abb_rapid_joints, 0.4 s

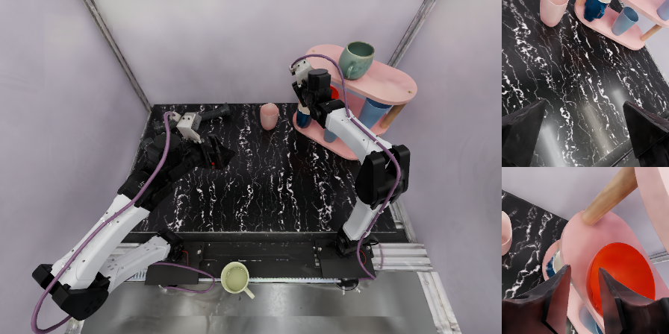R joints 17 104 90 -8 15 -24, 536 -205 274, 94 1 -35, 18 -86 47, 32. L joints -34 50 55 -22 3 -24, 246 115 311, 76 -57 -29, -44 -80 41, 87. Camera -136 21 855, 51 0 -86, -2 -100 -2
T_ROB_R: MoveAbsJ [16.7,103.8,90.4,-8.0,15.2,-24.4], vmax, fine, tool0;
T_ROB_R: g_MoveTo 32.4;
T_ROB_L: MoveAbsJ [-33.8,50.0,55.0,-22.5,2.6,-24.4], vmax, fine, tool0;
T_ROB_L: g_MoveTo 87.4;

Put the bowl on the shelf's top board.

T_ROB_R: MoveAbsJ [16.4,105.1,91.6,-6.2,15.9,-25.3], vmax, fine, tool0;
T_ROB_R: g_MoveTo 32.2;
